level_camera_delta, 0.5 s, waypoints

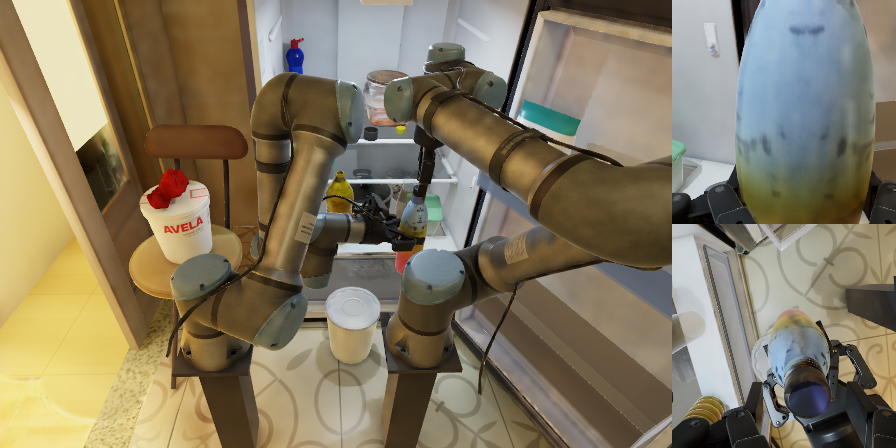R 221 510 844, -1 100 0, -15 0 -99, 57. L 228 662 844, 93 26 27, 28 0 -96, 68. Camera 878, 1 60 80, 100 -2 0

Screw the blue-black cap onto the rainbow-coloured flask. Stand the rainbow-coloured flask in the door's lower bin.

R501466499502499502499 L504506495499503501460
